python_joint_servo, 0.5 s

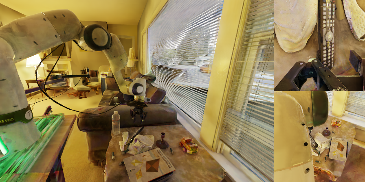R joints 25 62 2 -87 -13 139 -12, 565 277 105, -10 -15 -98, -76 64 -3, 56. Camera 346 -469 579, 26 93 -27, 96 -26 2
arm.servo_j([0.442, 1.086, 0.035, -1.511, -0.218, 2.430, -0.212])
arm.gripper.move(0.056)

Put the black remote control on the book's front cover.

arm.servo_j([0.425, 1.178, 0.050, -1.362, -0.216, 2.341, -0.282])
